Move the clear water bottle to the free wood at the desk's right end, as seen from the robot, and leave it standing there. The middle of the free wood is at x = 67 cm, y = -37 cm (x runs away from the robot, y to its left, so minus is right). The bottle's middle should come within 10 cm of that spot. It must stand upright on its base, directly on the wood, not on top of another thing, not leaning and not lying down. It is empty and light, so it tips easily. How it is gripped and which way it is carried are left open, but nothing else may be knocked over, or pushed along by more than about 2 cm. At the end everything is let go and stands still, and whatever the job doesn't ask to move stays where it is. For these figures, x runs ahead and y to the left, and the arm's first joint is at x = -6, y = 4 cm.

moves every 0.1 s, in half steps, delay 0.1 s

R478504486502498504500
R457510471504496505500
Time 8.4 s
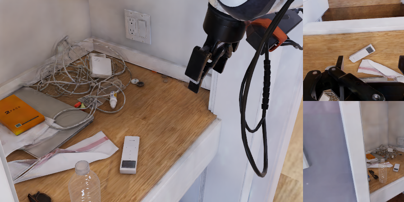C535 R524597407483598514438500421088e598498303

R423518449508494510500
R401526432509494516500
R380534413509494518500
R371538405510494521500
R366542402512494522500
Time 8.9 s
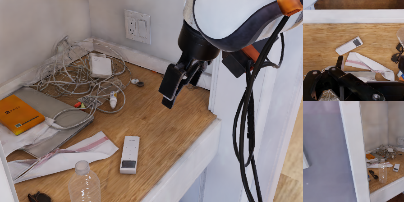C535 R508601397477596518443501418088e596498303

R364546400512494522500
R372550408510496521500
R378552412508496520500
R394548428507496519500
R410544440506496516500
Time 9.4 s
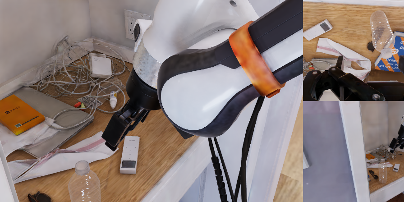C535 R482609379464590523448501415088e589498304

R432536457506498513500
R449528471505500511500
R472518484504500505500
R486508493
R494500501
